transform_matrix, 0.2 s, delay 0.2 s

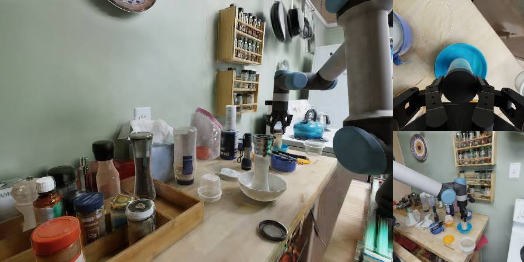R 475 -284 116, 0 -1 -100, -66 -75 0, 46. Camera 95 736 311, 67 -72 -19, -73 -69 1
matrix: 0.755 -0.656 0.001 0.475 -0.656 -0.755 -0.007 -0.284 0.005 0.004 -1.000 0.116; gripper: 0.046

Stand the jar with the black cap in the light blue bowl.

matrix: 0.755 -0.656 -0.002 0.473 -0.656 -0.755 -0.002 -0.284 0.000 0.003 -1.000 0.102; gripper: 0.068
